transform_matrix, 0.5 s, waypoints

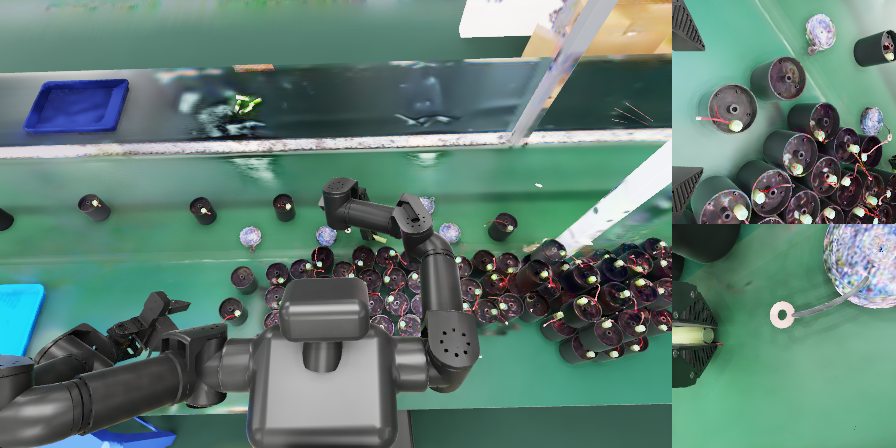R 483 -151 18, -13 -31 -94, 92 -39 0, 15. L 167 353 174, 41 -40 -82, -69 -72 0, 97. Camera -101 -36 1227, 46 1 -89, -2 -100 -2
right matrix: 0.365 0.922 -0.126 0.483 0.869 -0.386 -0.311 -0.151 -0.335 0.004 -0.942 0.018; gripper: 0.015
left matrix: 0.589 -0.695 0.413 0.167 -0.570 -0.719 -0.398 0.353 0.573 -0.001 -0.819 0.174; gripper: 0.097

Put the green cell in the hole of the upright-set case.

right matrix: 0.114 0.993 -0.043 0.487 0.992 -0.116 -0.048 -0.093 -0.053 -0.037 -0.998 0.081; gripper: 0.000
left gripper: 0.099
